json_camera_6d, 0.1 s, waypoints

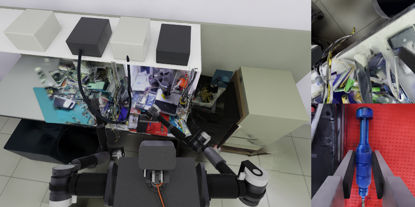R -43 143 1357, 1 22 97, 100 6 -3, 16. L -413 157 1282, -1 55 83, -74 -56 37, 82. Camera 1244, 0 -53 -84
{"right": {"position": [-0.043, 0.143, 1.357], "rotation": [0.063, -0.973, 0.222, 0.998, 0.059, -0.028], "gripper": 0.016}, "left": {"position": [-0.413, 0.157, 1.282], "rotation": [-0.671, 0.616, -0.413, -0.742, -0.561, 0.367], "gripper": 0.082}}

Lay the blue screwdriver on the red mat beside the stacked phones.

{"right": {"position": [-0.043, 0.144, 1.359], "rotation": [0.054, -0.975, 0.217, 0.998, 0.048, -0.029], "gripper": 0.001}, "left": {"position": [-0.411, 0.160, 1.283], "rotation": [-0.672, 0.616, -0.412, -0.741, -0.561, 0.369], "gripper": 0.082}}
